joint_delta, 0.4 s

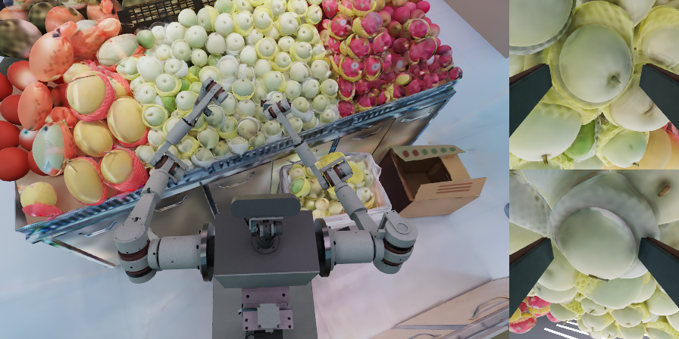R joints 158 -102 -119 -59 -9 88 -142, 760 -96 1066, 73 -18 -66, 21 98 -4, 76. L joints -149 -91 137 -76 -19 122 72, 662 285 1093, 21 32 -92, -92 39 -7, 77. Camera -199 24 2222, 46 0 -89, -3 -100 -2

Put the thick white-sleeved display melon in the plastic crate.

R499500500512499489502502 L508496491506515496512501
